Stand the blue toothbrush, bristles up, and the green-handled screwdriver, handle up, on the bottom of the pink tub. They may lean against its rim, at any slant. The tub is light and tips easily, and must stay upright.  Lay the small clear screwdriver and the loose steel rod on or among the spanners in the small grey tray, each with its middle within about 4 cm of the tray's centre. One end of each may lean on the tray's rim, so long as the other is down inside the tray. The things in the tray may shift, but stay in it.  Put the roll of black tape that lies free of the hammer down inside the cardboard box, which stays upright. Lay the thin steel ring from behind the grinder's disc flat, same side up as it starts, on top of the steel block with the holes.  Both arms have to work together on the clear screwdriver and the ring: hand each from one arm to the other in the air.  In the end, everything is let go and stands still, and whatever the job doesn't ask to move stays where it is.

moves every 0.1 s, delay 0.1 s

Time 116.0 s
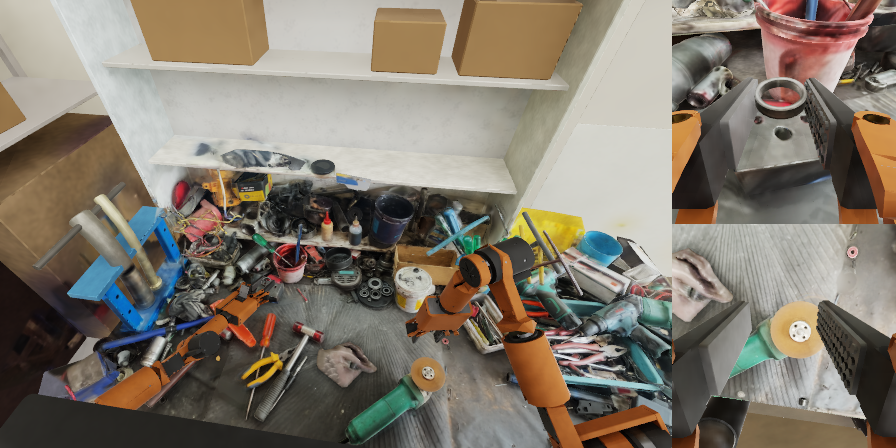C544 R549679344500599517600500504045e587638277 L441714411538535586592499460031e388648275 E508544

hold
hold
L500502500e494498504
L499504500e493497506
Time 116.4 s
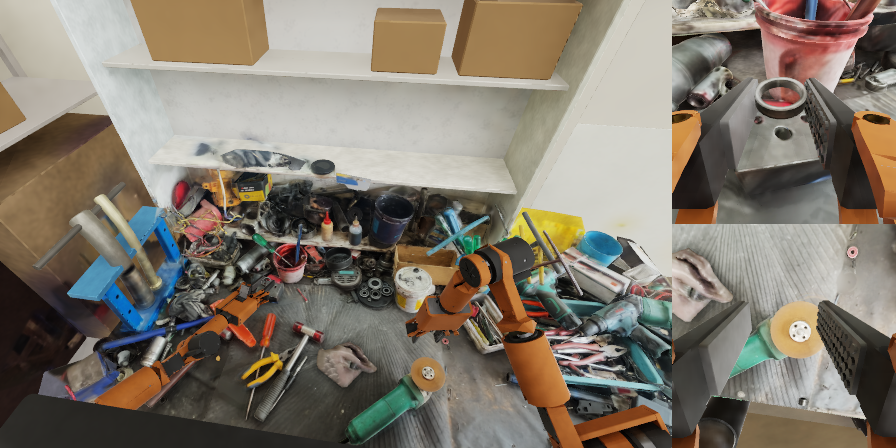C544 R549679344500599517600500504045e587638277 L441715411538535586592500460031e387648275 E508544

L499505499
L500504500
L500503500
L500503500
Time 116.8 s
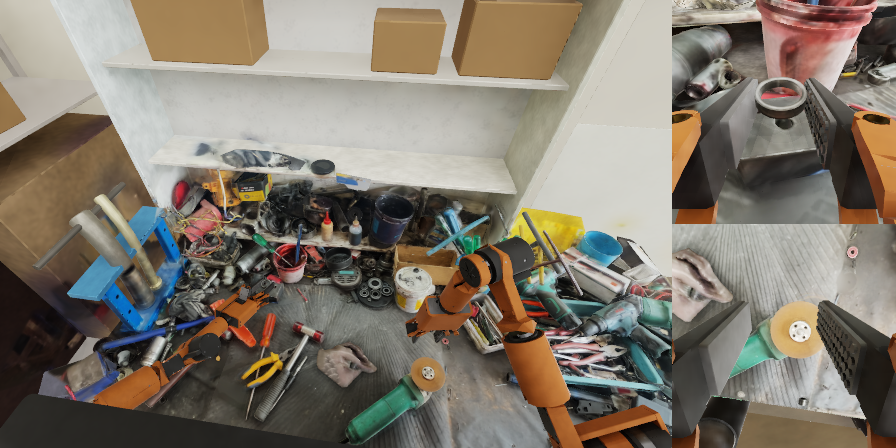C544 R549679344500599517600500504045e587638277 L441717410538536586592499460031e386647277 E508544

L500504500
L500504500
L500502500
L500503500
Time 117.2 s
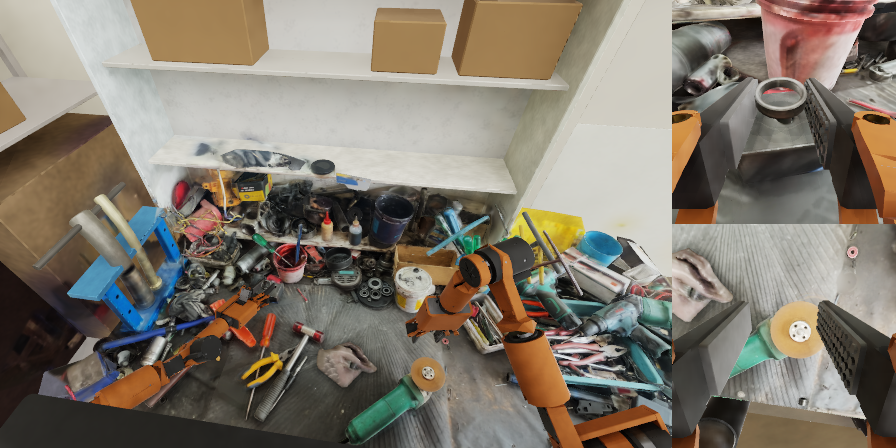C544 R549679344500599517600500504045e587638277 L441718410538536586592499460031e385646279 E508544

L499504500501500499490
L499504500
L500503500e502500501
L500500500
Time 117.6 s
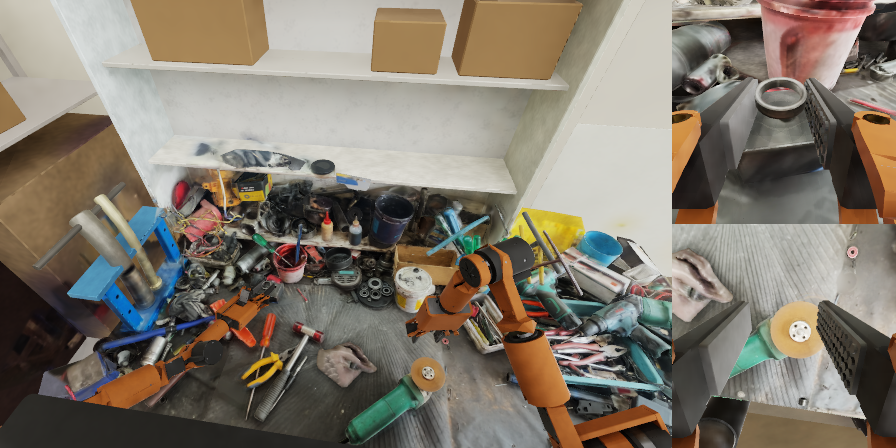C544 R549679344500599517600500504045e587638277 L441719411538534586592499460031e383645281 E508544

L500500500
hold
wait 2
L500501500500500500518
L500500500500500500518
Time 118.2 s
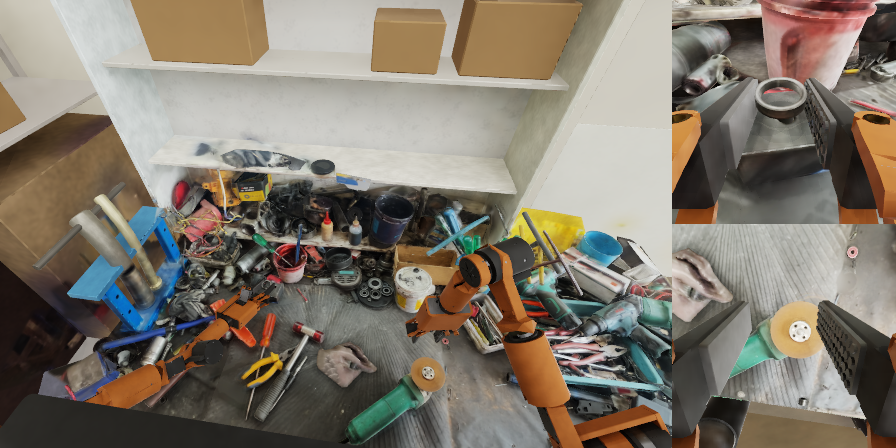C544 R549679344500599517600500504045e587638277 L441719411538534586592499460031e384645281 E508544

L500500500500500500517
L500501500500500500507
hold
hold
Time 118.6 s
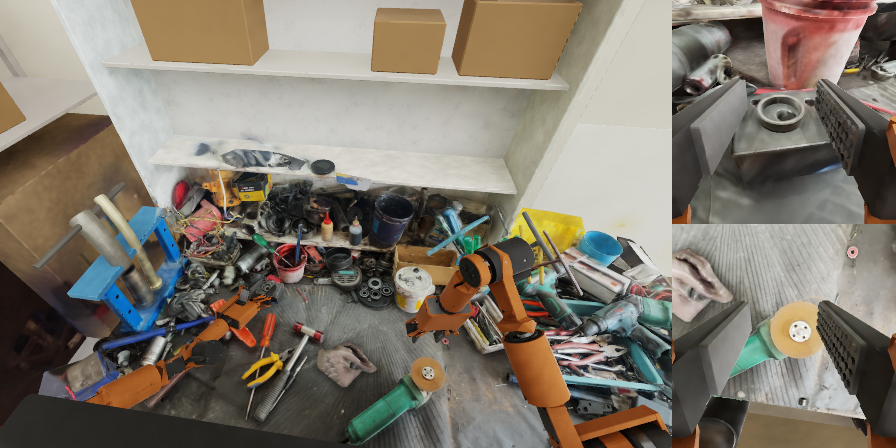C544 R549679344500599517600500504045e587638277 L441719411538534586592499460047e385646279 E508544

hold
L498488495
L498477490
L501468483495500501500
L495481478493500502500
L487478462489499504500e571507450
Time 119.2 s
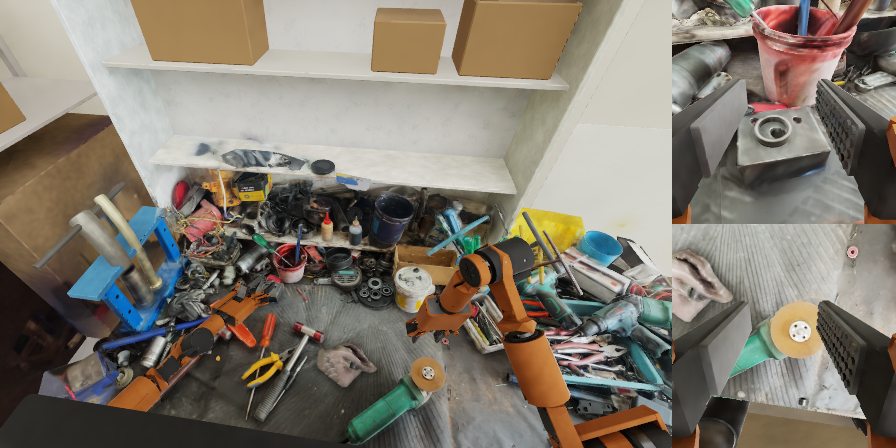C544 R549679344500599517600500504045e587638277 L441709407539537584591500458047e397650265 E508544

L486473459487499506500
L490473461487499506500
L494481474491500504500e510499486
L496488484494500503500e492502492
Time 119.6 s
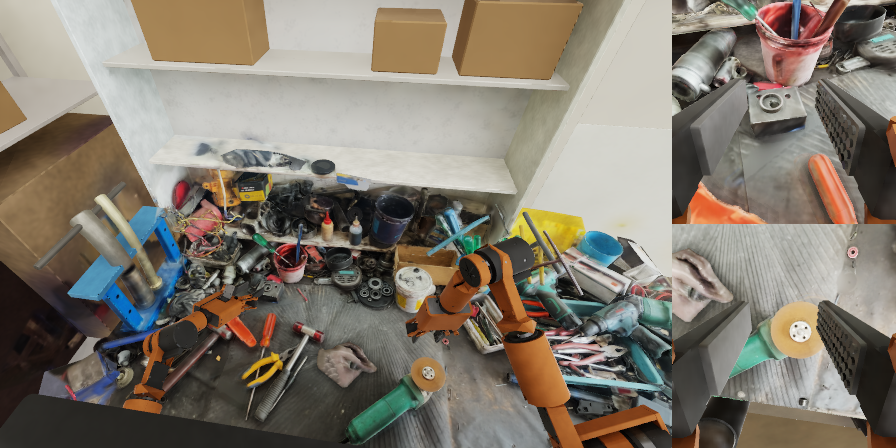C544 R549679344500599517600500504045e587638277 L436697392535553577592499460047e419651251 E508544

L498496491497501503500
L499499498
hold
hold
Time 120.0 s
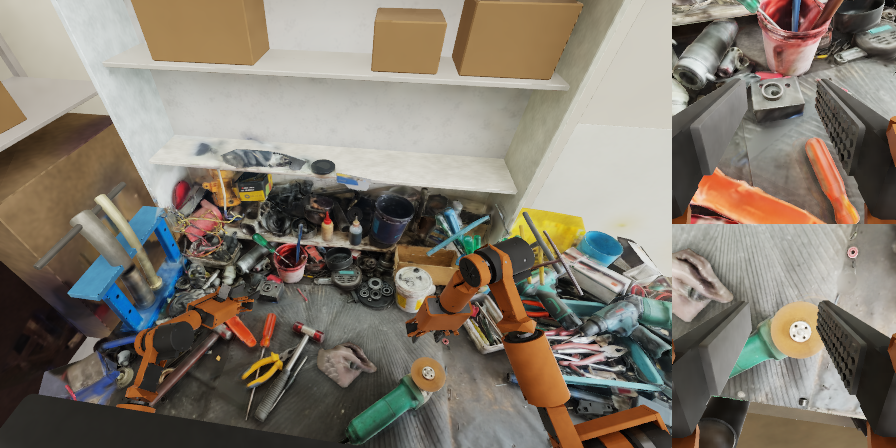C544 R549679344500599517600500504045e587638277 L435696389533558575592500460047e417651249 E508544

hold
hold
hold
hold
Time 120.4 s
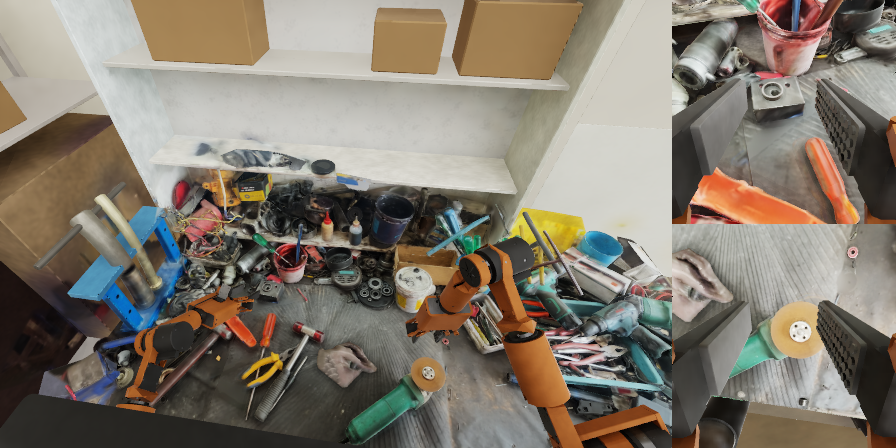C544 R549679344500599517600500504045e587638277 L435696389533558575592500460047e417651249 E508544

hold
hold
hold
hold
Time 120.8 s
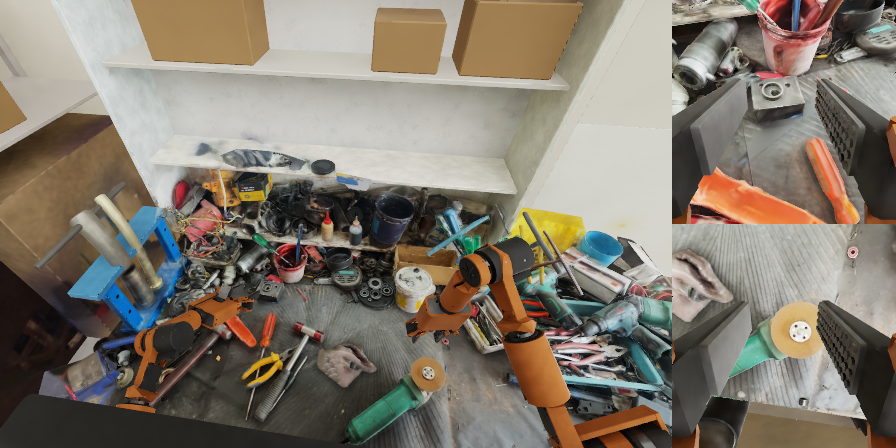C544 R549679344500599517600500504045e587638277 L435696389533558575592500460047e417651249 E508544

hold
hold
hold
hold
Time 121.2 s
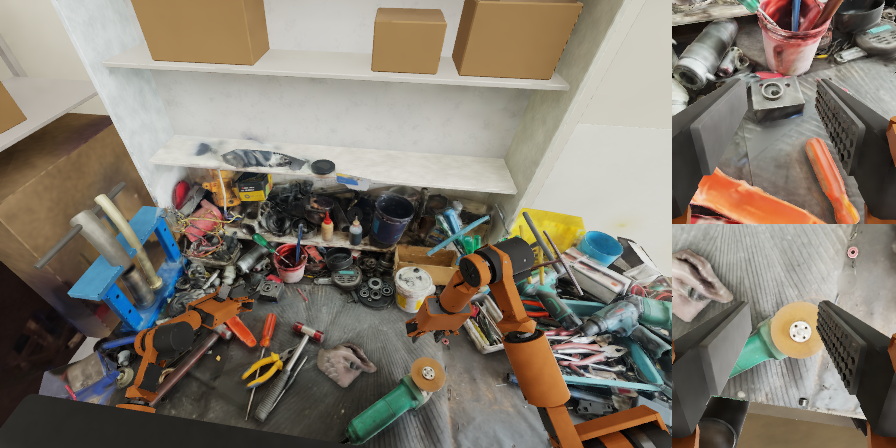C544 R549679344500599517600500504045e587638277 L435696389533558575592500460047e417651249 E508544

done
